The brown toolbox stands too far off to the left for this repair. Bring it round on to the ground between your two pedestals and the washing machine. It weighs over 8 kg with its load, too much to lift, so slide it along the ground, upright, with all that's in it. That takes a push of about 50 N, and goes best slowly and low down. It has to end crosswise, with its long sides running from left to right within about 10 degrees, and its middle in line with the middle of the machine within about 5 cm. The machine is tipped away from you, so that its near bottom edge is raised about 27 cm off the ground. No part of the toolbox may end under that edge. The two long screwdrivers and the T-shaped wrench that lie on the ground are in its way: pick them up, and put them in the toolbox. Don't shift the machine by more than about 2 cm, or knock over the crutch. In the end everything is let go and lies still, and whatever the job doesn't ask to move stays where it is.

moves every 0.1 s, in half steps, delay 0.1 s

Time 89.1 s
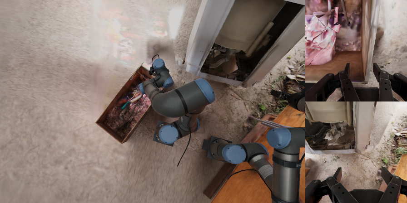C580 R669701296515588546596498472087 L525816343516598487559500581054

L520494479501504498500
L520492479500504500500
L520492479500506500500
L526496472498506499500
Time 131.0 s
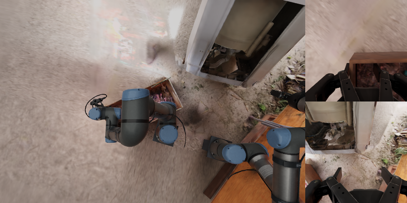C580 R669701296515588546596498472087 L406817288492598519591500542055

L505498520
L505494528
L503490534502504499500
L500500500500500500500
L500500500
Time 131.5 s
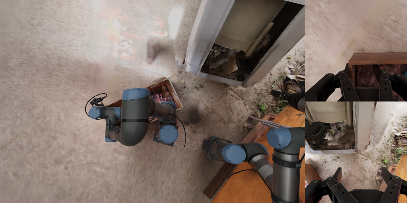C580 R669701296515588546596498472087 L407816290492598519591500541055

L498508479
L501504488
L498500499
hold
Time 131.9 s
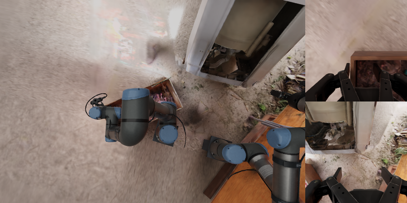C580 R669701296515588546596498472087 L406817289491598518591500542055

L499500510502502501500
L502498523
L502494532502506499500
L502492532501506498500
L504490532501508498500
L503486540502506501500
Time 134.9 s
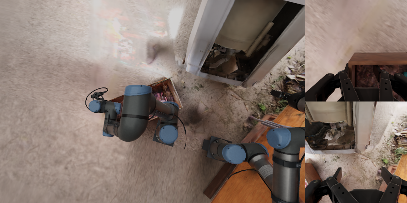C580 R669701296515588546596498472087 L406816300492598519594501535055

L510490540501506498500
L500500500500500500500
L500500500
L498512462
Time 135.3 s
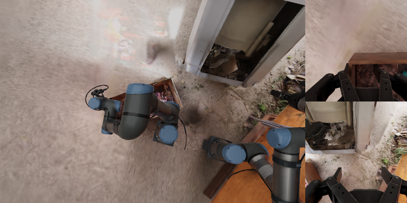C580 R669701296515588546596498472087 L407815302493598519594500533055

L498508477
L498506483
L501504502
L502504521501502498500
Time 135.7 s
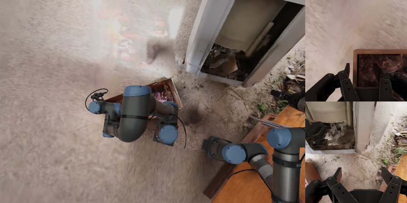C580 R669701296515588546596498472087 L406817298492598519594501534055

L504504532
L502502532
L506498531501504498500
L504494530
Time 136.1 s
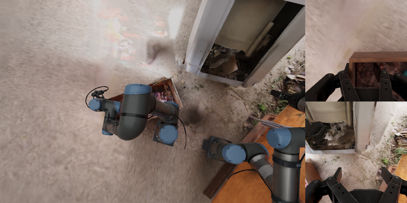C580 R669701296515588546596498472087 L407817303493598519594500533055

L507492529501506498500
L509488536502506501500
L512490539502508501500
L500500500500500500500
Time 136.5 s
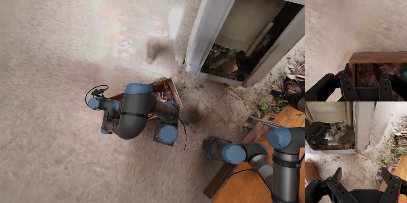C580 R669701296515588546596498472087 L407817304494598519595499531055

L500500500
L495508474
L498504479
hold
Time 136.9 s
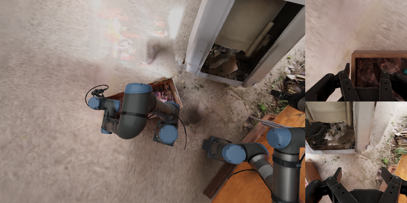C580 R669701296515588546596498472087 L407817305494598519595499532055

hold
L503500511499502502500
L506500524501504502500
L508498531501506502500
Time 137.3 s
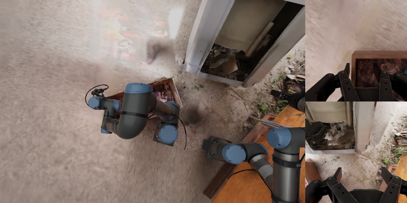C580 R669701296515588546596498472087 L407817305494598519595499531055

L508496531
L506492531500506500500
L511490536501506498500
L500500500500500500500
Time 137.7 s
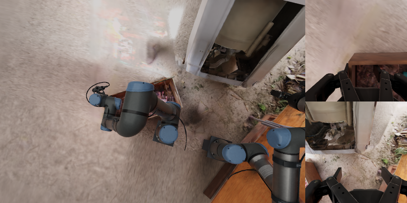C580 R669701296515588546596498472087 L407816310493598519596501529055

L500500500
L493510471
L497504481
L498500493
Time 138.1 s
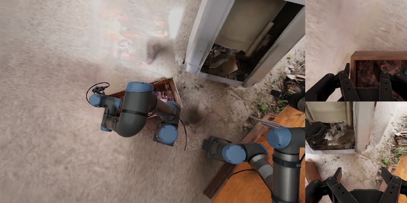C580 R669701296515588546596498472087 L407817309493598519596501529055

L505500512
L508502523502502499500
L510498532
L508496531501504498500
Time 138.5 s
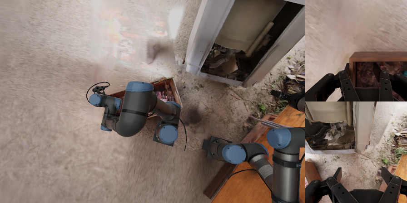C580 R669701296515588546596498472087 L408817311494598520596500528055

L509492529501506498500
L500500500500500500500
L500500500
hold
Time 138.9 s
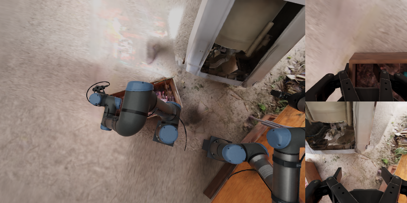C580 R669701296515588546596498472087 L407817312494598519596501528055

L498500493
L500500500
hold
L505498512
L509494521501502498500
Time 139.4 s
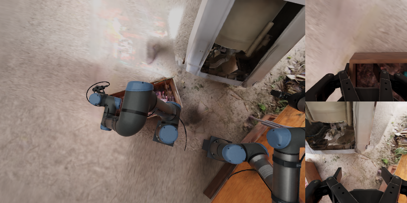C580 R669701296515588546596498472087 L407817311494598520596501528055

L510492530501504498500
L513488535502508499500
L500500500500500500500
L500500500
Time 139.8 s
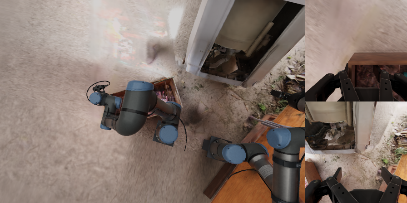C580 R669701296515588546596498472087 L408817313494598519596500527055

L493510473
L498504485
L498500493
L503498511500502500500
